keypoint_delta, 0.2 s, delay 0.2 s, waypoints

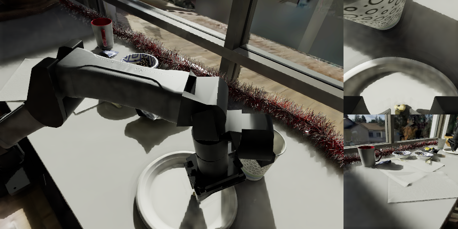R 69 454 249, 22 97 8, 29 1 -96, 30. Camera 476, 2 67 74, 100 -3 0

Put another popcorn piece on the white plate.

R485443524501499504504498495
